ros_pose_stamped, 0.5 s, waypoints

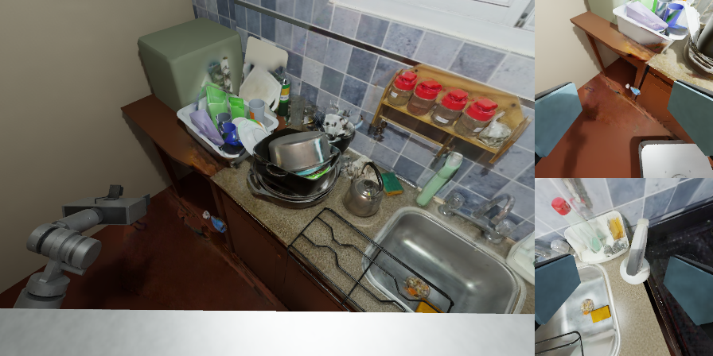R 195 -823 412, 38 -49 -79, -88 -46 -13, 82. L 482 395 424, 75 0 -66, -1 -100 -1, 82. Base. Camera 72 0 1020, 64 1 -77, 1 -100 0
right_pose: {position: {x: 0.1950, y: -0.8228, z: 0.4124}, orientation: {x: 0.798, y: -0.507, z: 0.305, w: 0.111}}
right_gripper: {position: 0.0817}
left_pose: {position: {x: 0.4818, y: 0.3955, z: 0.4235}, orientation: {x: -0.911, y: 0.004, z: -0.413, w: 0.001}}
left_gripper: {position: 0.0820}
base: {forward: 0.0000, left: 0.0000, turn_left: 0.000}

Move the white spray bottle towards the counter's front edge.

right_pose: {position: {x: 0.1690, y: -0.8251, z: 0.4064}, orientation: {x: 0.883, y: -0.361, z: 0.279, w: 0.112}}
left_pose: {position: {x: 0.4828, y: 0.3960, z: 0.4239}, orientation: {x: -0.911, y: 0.004, z: -0.413, w: 0.000}}
base: {forward: -0.0001, left: 0.0000, turn_left: -0.001}
